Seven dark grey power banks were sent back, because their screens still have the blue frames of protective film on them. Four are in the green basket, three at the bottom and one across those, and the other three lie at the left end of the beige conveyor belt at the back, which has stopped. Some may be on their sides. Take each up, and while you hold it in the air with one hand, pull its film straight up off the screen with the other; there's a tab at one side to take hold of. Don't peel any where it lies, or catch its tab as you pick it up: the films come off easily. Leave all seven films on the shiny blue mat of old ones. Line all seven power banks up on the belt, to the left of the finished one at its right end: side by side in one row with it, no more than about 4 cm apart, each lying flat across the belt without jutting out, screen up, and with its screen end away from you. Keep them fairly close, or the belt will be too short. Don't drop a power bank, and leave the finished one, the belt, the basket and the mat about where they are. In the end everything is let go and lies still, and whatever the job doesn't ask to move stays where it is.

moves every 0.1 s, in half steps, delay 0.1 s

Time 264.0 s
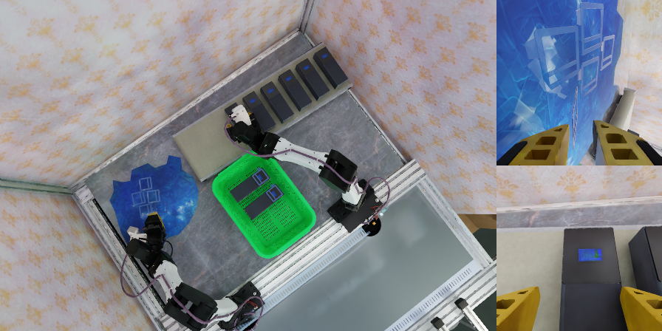C583 R495833332457568560583503556064 L415848243489556582493417555018

R549434472487500480500 L510388454503516512500
R570428486486500483510 L518360466507526522500
R582424503488500489510 L522356483508534526500
R578432512490500492506 L526380492507534524500
R573456518492500491500 L545406496506540523500
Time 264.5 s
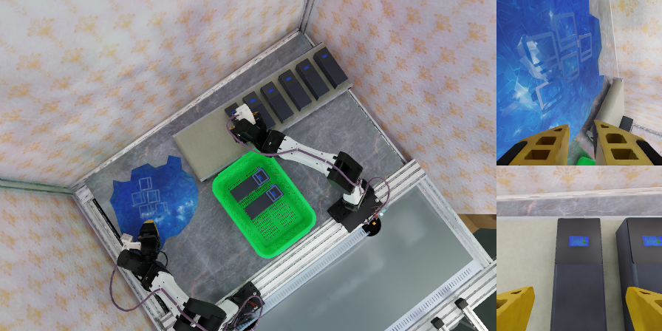C583 R502826330461574554583502556073 L414832237492554584504416555018

R563476511492496488500 L561418497505542525500
R544486497493494490500 L574426503506546530500
R534486489496494491500 L579426509509550535500
R528484484497494492500 L586432516510552537500
R524480486499496491500 L595442522510554537500
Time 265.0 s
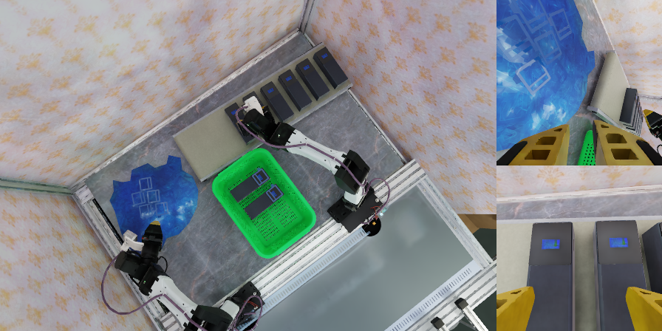C583 R508824334462577552583504555073 L423824236505554584528419551018

R525478488500496493500 L598446523512552535500
R525478490500498493500 L597448521513552537500
R520478491 L597452519513550537500
R515490494 L599456517512552535500
R511502498 L599460515511550534515
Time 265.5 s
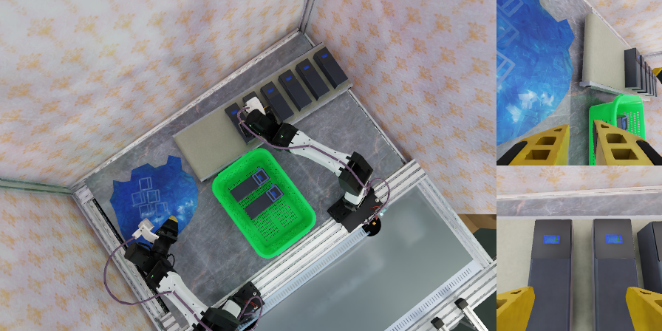C583 R510821332462577551582502557073 L438820241520554582557426535018

R506506501 L600464512511550534515
R502504503 L597462511511550534534
R501502504 L597460511511550534527
R499500506 L594462511511548534527
R498500504 L590460511512548535514
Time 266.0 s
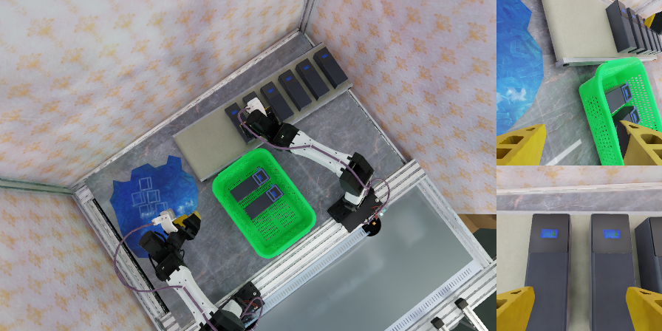C583 R511822332464578551582501557073 L456819245535557575576437512061

R498500504 L589460510511546538507
R498500504 L586462509511546538500
R498500504 L588466508511544538500
R498500504 L585468508511544538500
R498500504 L585470508511544538500
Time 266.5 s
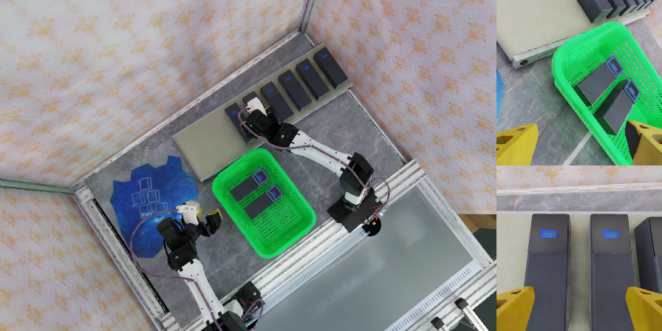C583 R511822332464578551582501557073 L473817249546561564586452484071

L585470508511544538500
L585472508510542537500
L585478505510542537500
L584482506509542535500
L582486507509542535500
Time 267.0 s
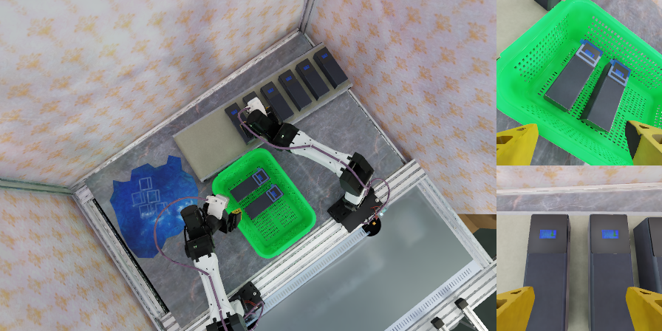C583 R511822332464578551582501557073 L491817252551569552585471456071

L581488508509542535500
L581496508506540534500
L581512508504540534500
L578520508502540535500
L551516504501528526500
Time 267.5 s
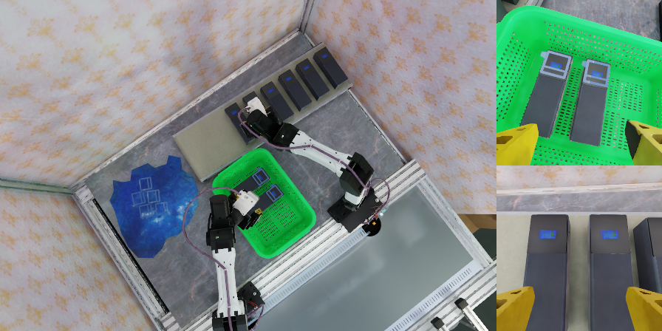C583 R511821332464578551582501557073 L511817255550577540570491429071

L537530504502520521500
L532546505502516518500
L538560506502516518500
L534552504503512512500
L521552505504506509500
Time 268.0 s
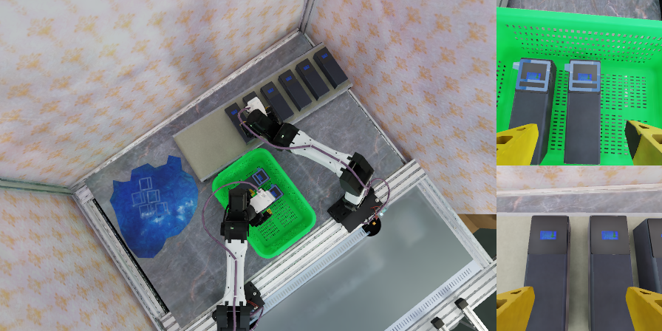C583 R511821332464578551582501557073 L519825255547582533561496421071

L507544510506502505500
L507544510508500504500
L510542508505500504500
L510534508507500503500
L510524510506500501500
